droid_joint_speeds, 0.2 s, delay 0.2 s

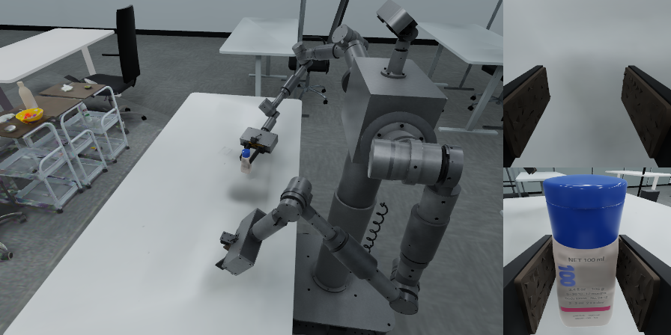R joints 129 -49 -150 -101 20 -13 42, 394 -122 112, 34 92 -22, 94 -35 0, 37. L joints 91 113 -84 -133 2 94 -7, 381 385 143, 54 -13 -83, -17 -98 4, 50. Camera 247 849 833, 10 -78 -62, -99 -13 0

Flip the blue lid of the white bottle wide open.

[0.00, 0.00, 0.00, 0.00, 0.00, 0.00, 0.00, 1.00, -0.79, -0.03, 0.23, 0.80, -0.84, -0.14, 0.71, 0.36]
